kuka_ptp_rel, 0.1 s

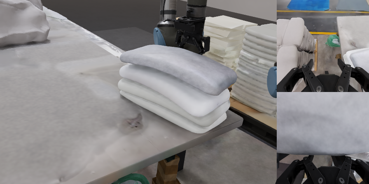R joints -26 -74 -125 -72 92 50, 272 -94 183, 0 0 -100, 23 -97 0, 88. L joints -45 -54 -110 -86 73 41, 373 418 413, 46 1 -89, 1 -100 -1, 88. Camera 1096 674 563, -53 -72 -45, -82 57 5

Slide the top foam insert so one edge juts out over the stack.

R: PTP_REL {A1 -0.76, A2 -0.92, A3 0.62, A4 0.28, A5 0.00, A6 -0.75}
